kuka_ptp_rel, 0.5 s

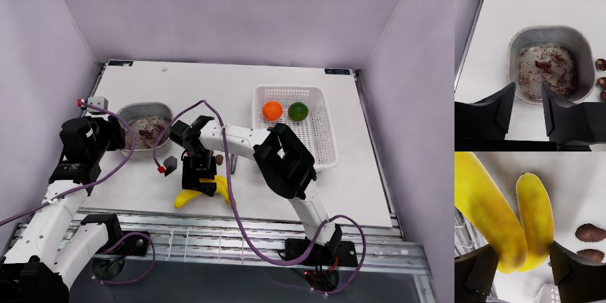R joints 58 124 97 -63 -16 -38, 188 36 33, -22 14 -97, 97 13 -20, 69. L joints 4 44 27 -4 0 0, 296 327 163, 93 7 -37, 7 -100 0, 42. Camera -164 -49 821, 52 3 -85, 5 -100 -1

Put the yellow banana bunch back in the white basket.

R: PTP_REL {A1 -3.65, A2 -3.64, A3 13.40, A4 -15.65, A5 -0.25, A6 -1.43}
R: GRIP(56.3)
L: GRIP(43.3)
